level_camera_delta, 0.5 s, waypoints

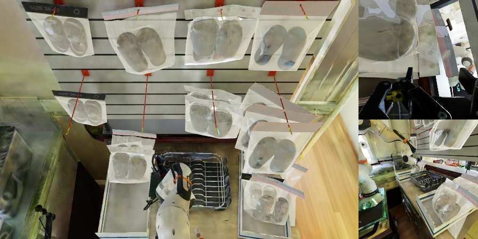R -129 1259 659, -53 32 78, 15 -88 46, 70. Camera 1504, 0 80 59, 100 0 0

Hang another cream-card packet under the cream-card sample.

R460539576498500499501
